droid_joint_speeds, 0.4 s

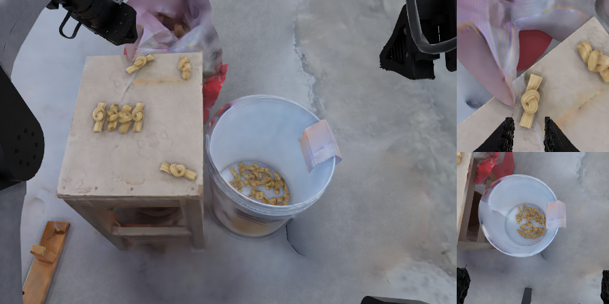R joints -12 77 99 -84 -7 -12, 277 -266 311, 49 3 -87, 3 -100 -1, 94. L joints -9 143 138 -59 15 29, 568 97 95, 36 -31 -88, -66 -75 -1, 24. Camera 54 0 553, 46 -12 -88, -13 -99 7

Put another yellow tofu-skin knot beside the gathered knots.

[0.00, 0.00, 0.00, 0.00, 0.00, 0.00, 0.00, 0.03, 0.13, 0.03, 0.09, 0.10, 0.14, 0.74]
